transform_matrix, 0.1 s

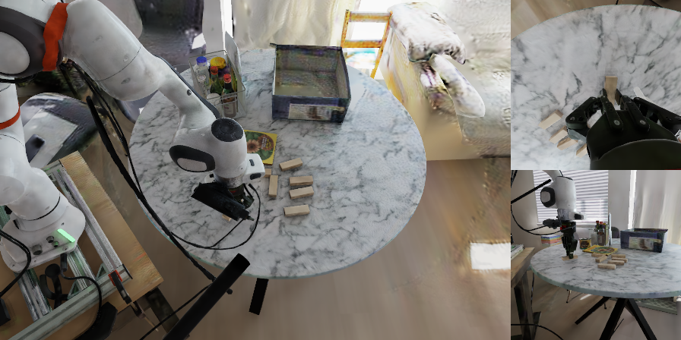R 418 -266 36, -1 2 -100, -37 93 2, 25. Camera 131 -729 942, 38 47 -80, 78 -63 0
matrix: -0.928 -0.371 -0.007 0.418 -0.371 0.928 0.020 -0.266 -0.001 0.021 -1.000 0.036; gripper: 0.025

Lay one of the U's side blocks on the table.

matrix: -0.940 -0.340 -0.004 0.420 -0.340 0.940 0.003 -0.270 0.002 0.005 -1.000 0.024; gripper: 0.012
